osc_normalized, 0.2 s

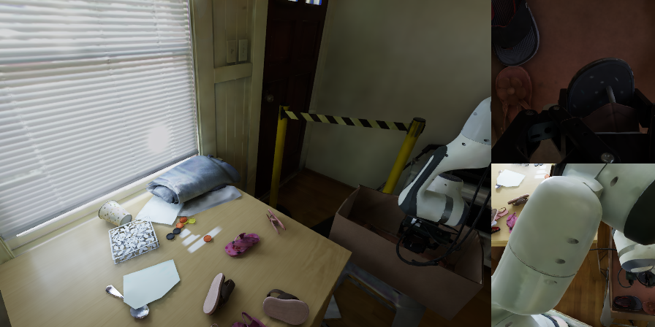R 383 -249 -25, -2 -1 -100, 96 27 -3, 66. Camera 176 702 754, 73 -45 -52, -51 -86 3

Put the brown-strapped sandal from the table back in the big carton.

[0.000, -0.002, -0.029, -0.001, -0.002, -0.027, 0.44]
